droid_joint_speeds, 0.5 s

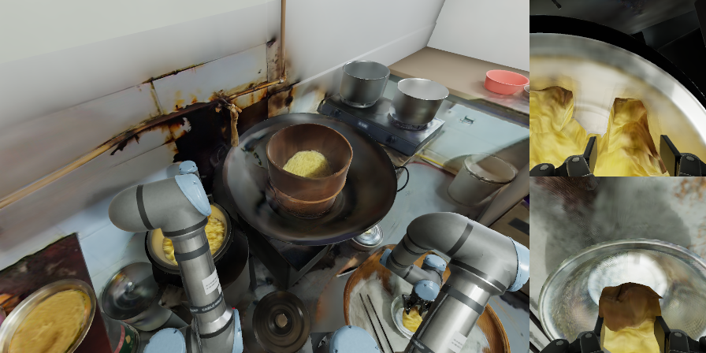R joints -133 -150 -109 -30 78 -32, 204 -696 478, -37 6 -93, -17 -99 0, 51. L joints -73 -126 -99 -46 91 -4, 639 310 728, -1 1 -100, 35 -94 -2, 64. Camera -101 -38 1747, 69 1 -72, -1 -100 -3

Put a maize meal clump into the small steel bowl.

[0.00, 0.00, 0.00, -0.01, 0.00, 0.00, 0.14, 0.00, -0.05, -0.03, 0.08, 0.00, 0.04, 0.28]
